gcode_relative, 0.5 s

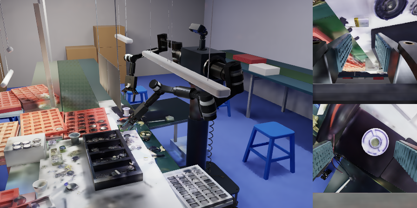R 420 -420 142, 17 14 -98, 61 -79 0, 82. L 573 48 131, 68 -19 -71, 28 96 0, 35. Camera 942 1677 896, -32 -88 -34, -94 34 0

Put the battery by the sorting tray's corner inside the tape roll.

T1 G91 G1 X0.0 Y0.0 Z0.0 A0.0 B0.0 C0.0 S84.4
T2 G91 G1 X9.5 Y-6.6 Z-24.8 A-0.1 B0.1 C0.8 S37.2
